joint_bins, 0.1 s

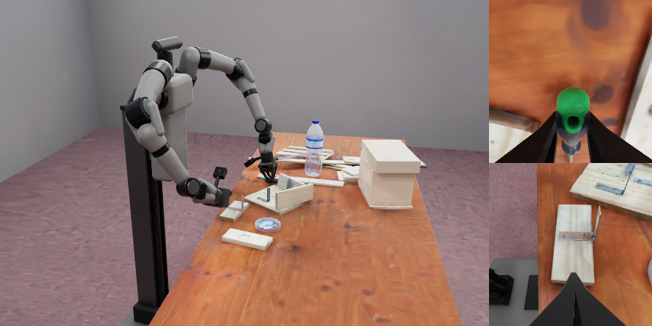R joints -53 64 -98 -90 32 -36 -34, 279 -136 99, -1 85 -53, 100 1 -1, 0. L joints -64 57 -104 -88 -73 -19 -18, 330 299 24, 19 0 -98, 0 100 0, 25. Camera 923 -1647 847, -33 88 -34, 94 35 0

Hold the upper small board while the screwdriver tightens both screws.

128 128 128 128 128 128 128 0 128 128 128 128 129 128 128 103
